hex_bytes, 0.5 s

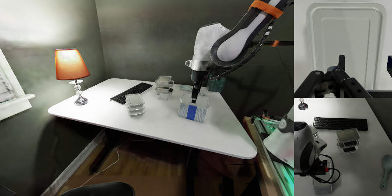R 264 285 552, 5 99 8, -48 10 -87, 60. Camera 414, 0 45 89, 100 0 0

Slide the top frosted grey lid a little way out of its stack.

8047FC81980080080052F
